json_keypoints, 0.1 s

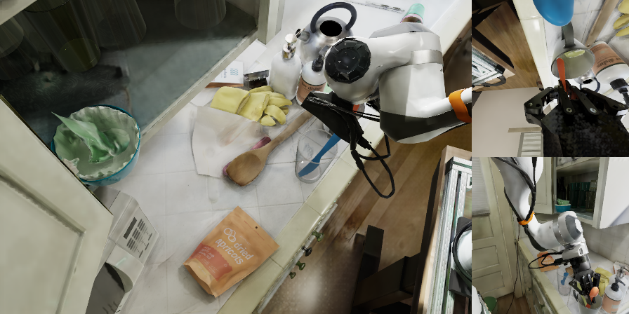R 353 -249 130, -19 -52 -84, 91 -41 5, 13. Camera 432 353 870, 17 -42 -89, -93 -36 0
{"arm": {"points": [375.2, -187.5, 230.7, 337.6, -242.5, 129.5, 367.8, -256.1, 131.1]}}

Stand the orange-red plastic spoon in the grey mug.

{"arm": {"points": [382.1, -191.4, 223.7, 352.0, -248.5, 122.0, 370.1, -256.9, 123.4]}}
